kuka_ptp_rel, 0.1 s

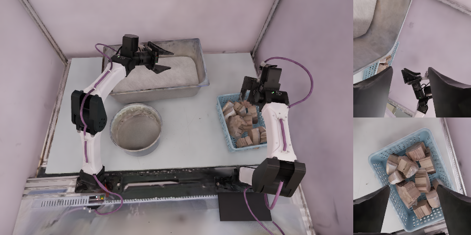R joints -9 73 68 -44 4 5, 322 -364 217, 65 -17 -74, -27 -96 -1, 83. L joints -19 124 110 -18 38 -87, 505 -1 253, 45 -80 -40, 44 -19 87, 62. Camera -158 -29 966, 46 -1 -89, -1 -100 1

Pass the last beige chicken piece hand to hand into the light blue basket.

R: PTP_REL {A1 0.15, A2 -1.03, A3 0.11, A4 -1.02, A5 0.01, A6 0.09}
R: GRIP(83.8)
L: GRIP(61.3)
